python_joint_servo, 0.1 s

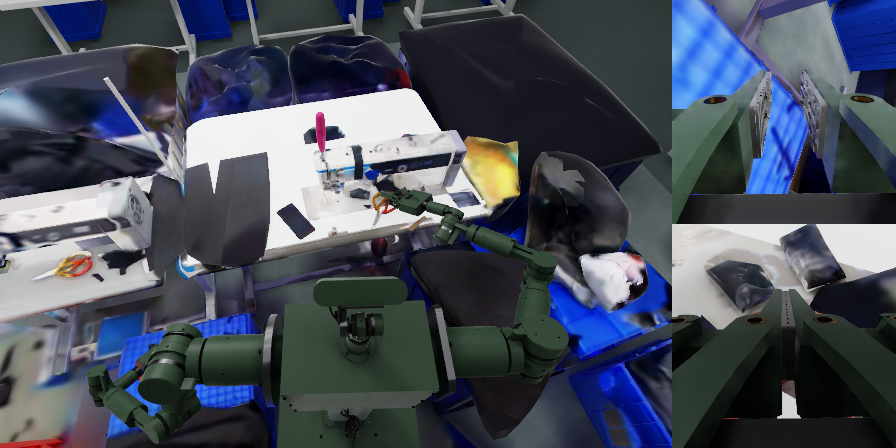R joints 163 -60 -5 76 58 -14 -157, 706 -175 40, 65 59 -48, 67 -74 0, 0. L joints -64 -72 36 -68 -91 78 27, 238 647 -246, 73 -37 -58, 43 -42 80, 20. Camera -188 42 1182, 55 -1 -83, -3 -100 -1
right.servo_j([2.853, -1.044, -0.084, 1.325, 1.014, -0.238, -2.740])
right.gripper.move(0.000)
left.servo_j([-1.109, -1.255, 0.630, -1.183, -1.582, 1.358, 0.472])
left.gripper.move(0.020)

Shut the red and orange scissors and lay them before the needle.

right.servo_j([2.856, -1.073, -0.116, 1.280, 1.027, -0.205, -2.743])
left.gripper.move(0.022)
